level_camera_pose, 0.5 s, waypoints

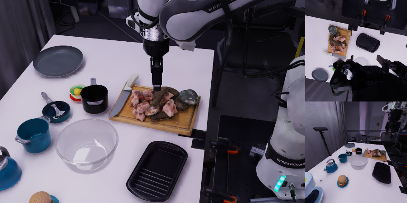R 12 615 796, 2 100 5, 0 5 -100, 88. Camera 970, 0 66 75, 100 0 0
R503654449502600505500505400088

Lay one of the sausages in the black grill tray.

R493677490500600500502500400088
